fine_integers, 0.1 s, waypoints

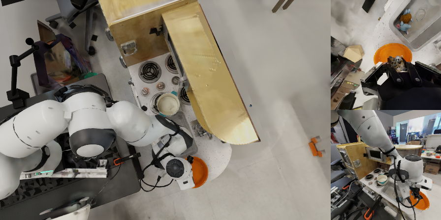R 586 -260 155, 18 -15 -97, 69 72 2, 39. Camera 511 -135 1370, 5 16 -99, 96 -30 0
58582,-26041,15462,10922,26975,-1076,3901

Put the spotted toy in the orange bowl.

59186,-26404,12091,11223,26842,-714,17
